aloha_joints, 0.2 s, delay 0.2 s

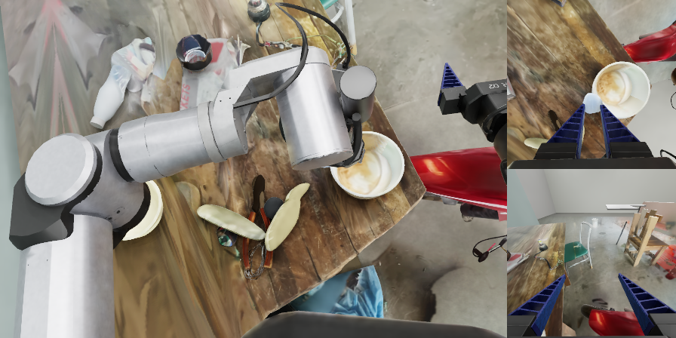R joints -25 -15 -9 -128 -16 71 -87, 542 -230 191, 96 12 -27, 13 -99 1, 103. L joints -94 38 -66 -92 76 86 31, 435 3 92, 29 -9 -95, -29 -96 0, 30. Camera 144 -2 714, 38 20 -90, 8 -98 -18
[-1.632, 0.665, -1.157, -1.602, 1.328, 1.492, 0.533, 0.29, -0.430, -0.268, -0.156, -2.242, -0.284, 1.232, -1.514, 1.00]

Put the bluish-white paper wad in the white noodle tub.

[-1.668, 0.475, -1.142, -1.408, 1.251, 1.499, 0.507, 0.00, -0.430, -0.268, -0.156, -2.242, -0.284, 1.232, -1.514, 1.00]
